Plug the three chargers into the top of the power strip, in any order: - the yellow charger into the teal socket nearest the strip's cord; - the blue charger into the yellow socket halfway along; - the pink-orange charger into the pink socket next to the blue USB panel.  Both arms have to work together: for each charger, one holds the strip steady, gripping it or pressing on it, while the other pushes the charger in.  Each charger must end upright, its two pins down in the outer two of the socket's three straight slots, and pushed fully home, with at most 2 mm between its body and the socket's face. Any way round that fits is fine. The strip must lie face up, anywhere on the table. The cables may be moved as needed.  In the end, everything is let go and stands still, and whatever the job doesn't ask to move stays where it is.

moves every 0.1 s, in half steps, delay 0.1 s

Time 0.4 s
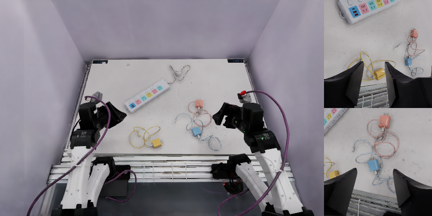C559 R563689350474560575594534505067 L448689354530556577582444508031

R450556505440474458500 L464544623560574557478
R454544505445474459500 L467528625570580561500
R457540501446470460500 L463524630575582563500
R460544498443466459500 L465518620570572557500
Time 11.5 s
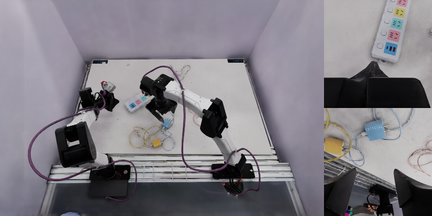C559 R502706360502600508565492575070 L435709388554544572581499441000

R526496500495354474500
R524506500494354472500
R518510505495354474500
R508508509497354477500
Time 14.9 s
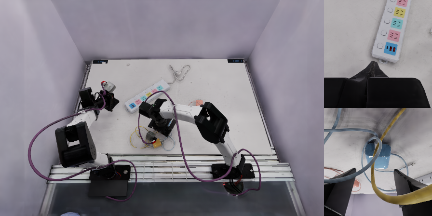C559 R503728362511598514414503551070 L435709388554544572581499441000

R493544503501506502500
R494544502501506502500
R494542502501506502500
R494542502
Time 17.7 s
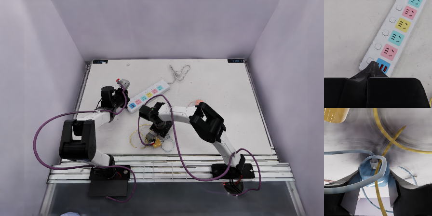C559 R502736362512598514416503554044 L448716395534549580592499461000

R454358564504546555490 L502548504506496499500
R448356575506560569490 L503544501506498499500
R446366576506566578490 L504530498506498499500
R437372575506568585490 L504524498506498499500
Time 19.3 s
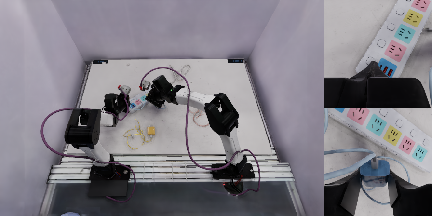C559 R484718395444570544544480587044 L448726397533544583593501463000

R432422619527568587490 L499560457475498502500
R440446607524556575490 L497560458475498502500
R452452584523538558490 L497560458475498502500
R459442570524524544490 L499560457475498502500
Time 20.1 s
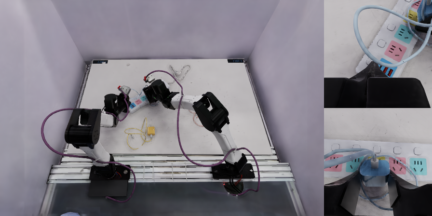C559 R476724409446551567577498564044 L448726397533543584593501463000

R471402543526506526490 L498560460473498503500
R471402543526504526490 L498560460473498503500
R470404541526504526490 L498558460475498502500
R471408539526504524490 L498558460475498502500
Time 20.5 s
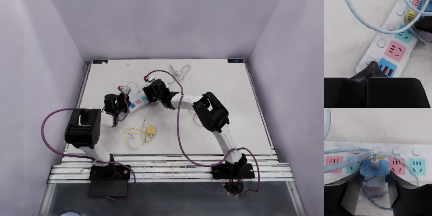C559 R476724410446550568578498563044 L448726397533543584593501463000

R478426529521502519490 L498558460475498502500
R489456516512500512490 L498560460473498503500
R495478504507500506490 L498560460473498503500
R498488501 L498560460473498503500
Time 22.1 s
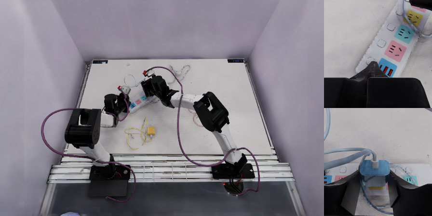C559 R472713415443536574579499561044 L448726397533543584593501463000

R503502497 L498558460475498502500
R503506497 L498558460475498502500
R501510497 L498558460475498502500
R501510497 L499560459473498503500
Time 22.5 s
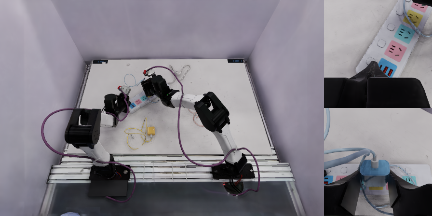C559 R472711415443535574579499561044 L448726397533543584593501463000

R502508499 L499560459473498503500
R500508500 L498560460473498503500
R500506500 L498558460475498502500
R500506500 L498558460475498502500
R500506500 L498558460475498502500
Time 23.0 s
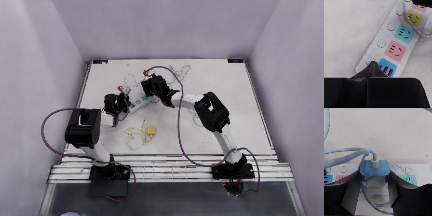C559 R472712415443536574579499561044 L448726397533543584593501463000

R500504500 L499560459473498503500
R500504500 L499560459473498503500
R493506499506500504490 L498560460473498503500
R486510497512500508490 L498558460475498502500
R474520496516500513490 L498558460475498502500
R464522498520502515490 L498558460475498502500
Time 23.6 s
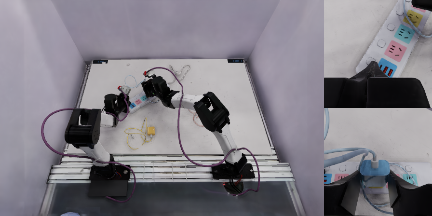C559 R473713414443535574579499561044 L448726397533543584593501463000

R454530498519500514490 L499560459473498503500
R447548495516500511490 L499560459473498503500
R459556496509500505490 L498560460473498503500
R470546502506500504490 L498558460475498502500
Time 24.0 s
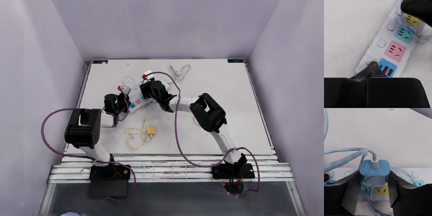C559 R468715414441526576579499561044 L448726397533543584593501463000

R487524510506502504490 L498558460475498502500
R496506515509502505490 L498558460475498502500
R505502517507502506490 L499560459473498503500
R513506516506502504490 L499560459473498503500
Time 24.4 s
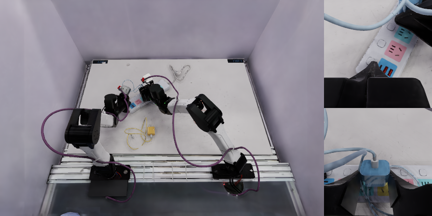C559 R467719413441526576579499561044 L448726397533543584593501463000

R516510513 L498560460473498503500
R516512511 L498558460475498502500
R516506511 L498558460475498502500
R511498510506498504490 L498558460475498502500
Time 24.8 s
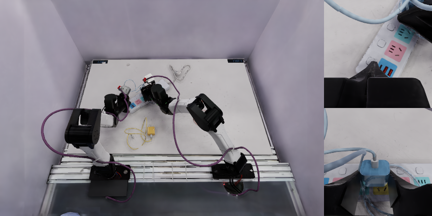C559 R469720414442526577580499560044 L448726397533543584593501463000

R513496510506498504490 L499560459473498503500
R511492510506498504490 L498560460473498503500
R508492509505498502490 L498560460473498503500
R505494507 L498558460475498502500
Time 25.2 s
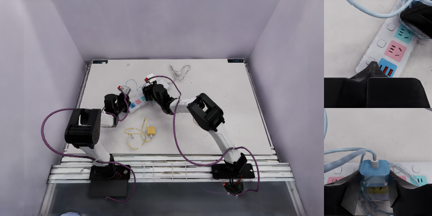C559 R471721415442525578580500560044 L448726397533543584593501463000

R504494505 L498558460475498502500
R502492504 L498558460475498502500
R502492504 L498560460473498503500
R501492502 L499560459473498503500
R501492502 L498560460473498503500
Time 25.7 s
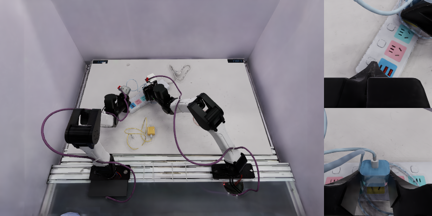C559 R472721416442525577580499560044 L448726397533543584593501463000

R501492502 L498558460475498502500
R499494503 L498558460475498502500
R499494503 L498558460475498502500
R498494501 L499560459473498503500
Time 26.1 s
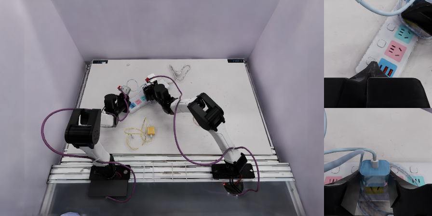C559 R472721416441525577580499561044 L448726397533543584593501463000

R498494501 L498560460473498503500
R499494503 L499560459473498503500
R498494501 L498558460475498502500
R498494501 L498558460475498502500
R498496501 L498558460475498502500
R498496501 L498560460473498503500
R498496501 L498560460473498503500
L499560459473498503500
L498558460475498502500
L498558460475498502500
L498558460475498502500
L498560460473498503500
L499560457473498503500
L498560460473498503500
L498558460475498502500
R496496500 L498558460475498502500
R495496498 L498558460475498502500
R491498495 L498560460473498503500
R489496494 L499560459473498503500
R489496494 L499560459473498503500
R489496494 L498558460475498502500
R490498498 L498558460475498502500
R494498501 L498558460475498502500
R494498502503500501490 L498560460473498503500
R496498506503500503490 L498560460473498503500
R498502505507500506490 L499560459473498503500
R497506503509500507490 L498558460475498502500
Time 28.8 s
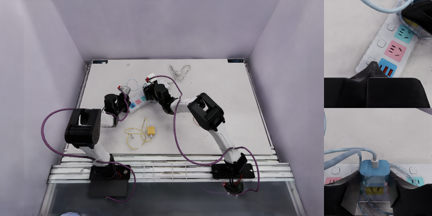C559 R472720416441523578579499561044 L448726397533543584593501463000

R497512499507498506490 L498558460475498502500
R498524496 L498558460475498502500
R504538494 L498560460473498503500
R505546491495500493490 L499560459473498503500
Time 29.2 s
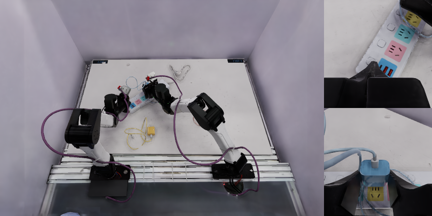C559 R471715417440515579579500561043 L448726397533543584593501463000

R505550491495500493490 L499560459473498503500
R506548493495500493490 L498558460475498502500
R505542496495500493490 L498558460475498502500
R503538497496500495490 L498558460475498502500
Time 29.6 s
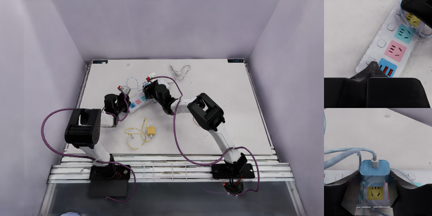C559 R471717417440515579579500561043 L448726397533543584593501463000

R501528497 L498560460473498503500
R501516497 L498560460473498503500
L498560460473498503500
L498558460475498502500
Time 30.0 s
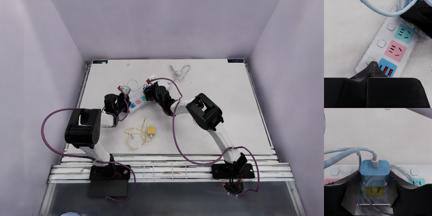C559 R472721417440518578579499561043 L448726397533543584593501463000

L498558460475498502500
R505526491507500501490 L498558460475498502500
R513556484513500505490 L499560459473498503500
R520598476506500498490 L499560459473498503500
R527626473494500487490 L498560460473498503500
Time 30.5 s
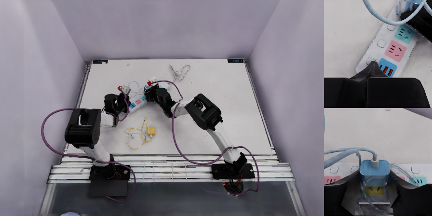C559 R472723416439512579579499561043 L448726397533543584593501463000

R538668462474502470490 L498558460475498502500
R549712452459502457490 L498558460475498502500
R562752438446502445490 L498558460475498502500
R577790425436502434490 L498560460473498503500
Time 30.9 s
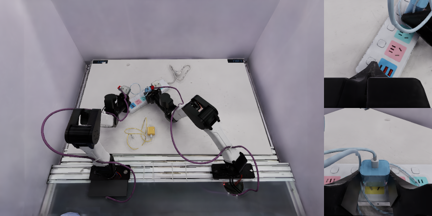C559 R473723415439501579579499561043 L448726397533543584593501463000

R572778429436502434490 L498560460473498503500
R567766434436502434490 L498560460473498503500
R540672461456502454490 L498558460475498502500
R514586487473502473490 L498556461475498502500
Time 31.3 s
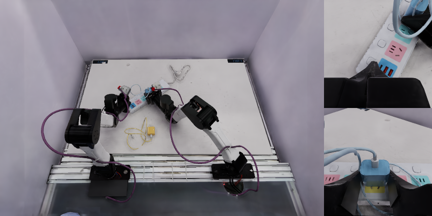C559 R473724415439499579579499561043 L448726397533543584593501463000

R506538498483502481490 L498556461475498502500
R496492506492502491490 L498556461475498502500
R496494506492502491490 L498556461475498502500
R496498506492502491490 L498556461475498502500
R496498506492502491490 L498556461475498502500
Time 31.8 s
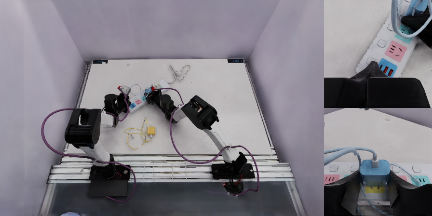C559 R473724415439500579579499561043 L448726397533543584593501463000

R498498505492502491490 L498556461475498502500
R498498505492502491490 L498556461475498502500
R498498505492502491490 L498556461475498502500
R498500505492502492490 L498556461475498502500
R498500505493502494490 L498556461475498502500
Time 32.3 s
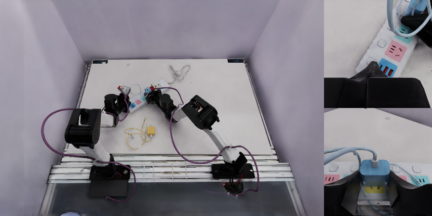C559 R473724415439502579579498561043 L448726397533543584593501463000

R499500503496502495490 L498556461475498502500
L498556461475498502500
L498556460475498502500
L498556460475498502500
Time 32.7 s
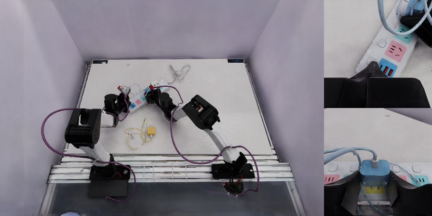C559 R472724415439505579579498561043 L448726397533543584593501463000

L498556461475498502500
L498556461475498502500
L498556461475498502500
R501498502500500500520 L498556461475498502500
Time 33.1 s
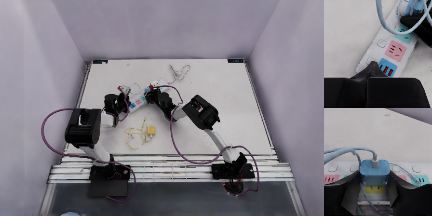C559 R472724415439506579579498561043 L448726397533543584593501463000

R500498500500500500520 L498556460475498502500
R500498500500500500519 L498556461475498502500
R498492501 L498556461475498502500
R498490501 L498556460475498502500
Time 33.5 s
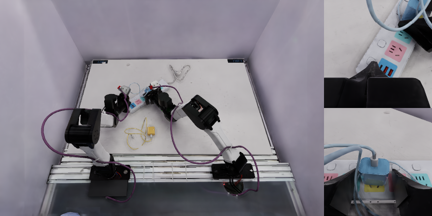C559 R473725415440508580580497560062 L448726397533543584593501463000

R498490501 L498556460475498502500
R498490501 L498556461475498502500
R514486481 L498556461475498502500
R529482461 L498556461475498502500
R557456431491500495500 L498556461475498502500
R573428412483500490500 L498556460475498502500
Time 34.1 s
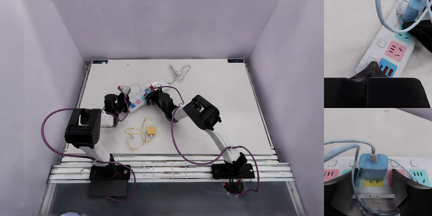C559 R476725412440509580580497560062 L448726397533543584593501463000

R566400421463500475500 L498556460475498502500
R550388439447500464500 L498556461475498502500
R536420452428500451500 L498556461475498502500
R534468453409500437500 L498556461475498502500
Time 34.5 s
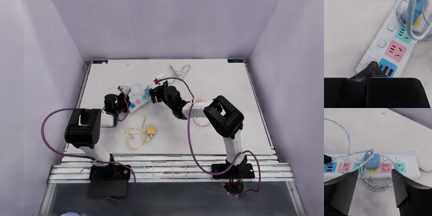C559 R484705404441519579580496560062 L448726397533543584593501463000

R540524441396502426500 L498556461475498502500
R548554425382500414500 L498556460475498502500
R549568398398486411500 L498556461475498502500
R552580375414470409500 L498556461475498502500
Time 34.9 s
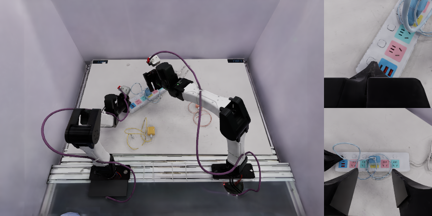C559 R483683403447548570579497561062 L448726397533543584593501463000

R552596355438446407500 L498556461475498502500
R546602351459426411500 L498556461475498502500
R527606366477412423500 L498556461475498502500
R512594392490408432500 L498556460475498502500
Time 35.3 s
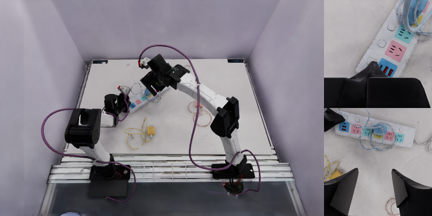C559 R487685389458577548562486577062 L448726397533543584593501463000

R503578416499406444500 L498556460475498502500
R500576426503406446500 L498556460475498502500
R497576429503406446500 L498556461475498502500
R494572431504404448500 L498556461475498502500
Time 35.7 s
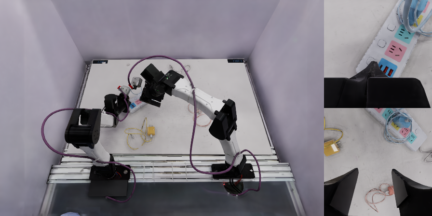C559 R486690377462586533519472594062 L448726397533543584593501463000

R493574433504404448500 L498556461475498502500
R492580436504404448500 L498556461475498502500
R493588440503404446500 L498556460475498502500
R494596441502406445500 L498556461475498502500
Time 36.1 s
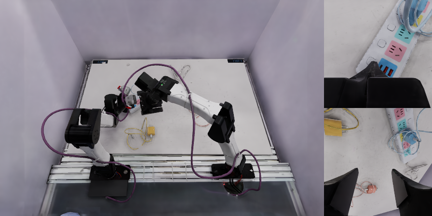C559 R484692369465590525471464589062 L448726397533543584593501463000

R495604443503406442500 L498556461475498502500
R498606444505406441500 L498556461475498502500
R501606447505406441500 L498556461475498502500
R504606450507406440500 L498556460475498502500
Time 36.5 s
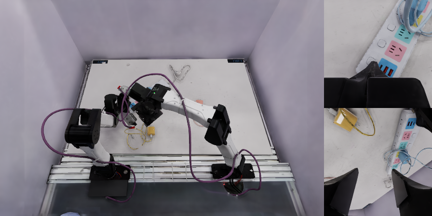C559 R480697362473594519430467563062 L448726397533543584593501463000

R506608454507406440500 L498556461475498502500
R507612456508406438500 L498556461475498502500
R512610462508416442500 L498556461475498502500
R514608468505428446500 L498556460475498502500
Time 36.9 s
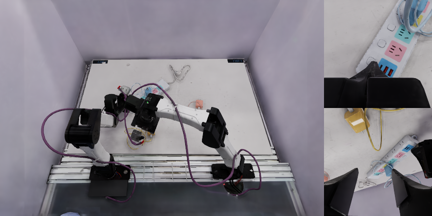C559 R477704356483597518405479524062 L448726397533543584593501463000

R520602476502448455500 L498556461475498502500
R518596486500466465500 L498556461475498502500
R520584487496480471500 L498556461475498502500
R518572490495488478500 L498556461475498502500
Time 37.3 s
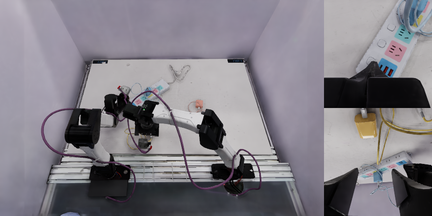C559 R477710353492598519400492499062 L448726397533543584593501463000

R515566489494494481500 L498556461475498502500
R517564488494496481500 L498556461475498502500
R519562488494498481500 L498556460475498502500
R520562487494498481500 L498556460475498502500
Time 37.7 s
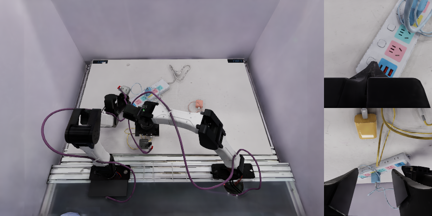C559 R477711354492598520400493496062 L448726397533543584593501463000

R519558488494498481500 L498556461475498502500
R513538490496498486500 L498556461475498502500
R507514495498500494500 L498556461475498502500
R504496498 L498556461475498502500
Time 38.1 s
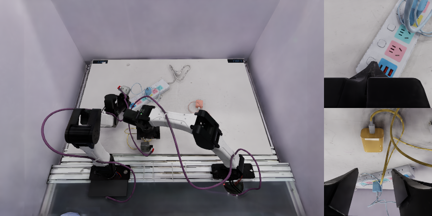C559 R478720352500599517400501495062 L448726397533543584593501463000

R502492499 L498556461475498502500
R503492501 L498556461475498502500
R504506498 L498556461475498502500
R504520498 L498556460475498502500
R503540497 L498556461475498502500
